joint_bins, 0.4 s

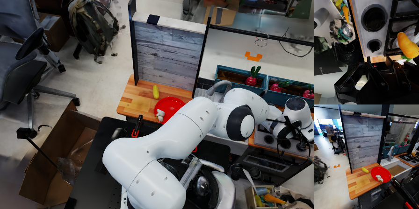R joints -24 89 -37 -58 27 161 51, 513 -636 76, 4 -52 -85, 99 -7 9, 46. Camera -185 -96 1265, 50 15 -85, 29 -96 0

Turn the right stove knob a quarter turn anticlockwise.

124 140 126 143 127 126 134 133
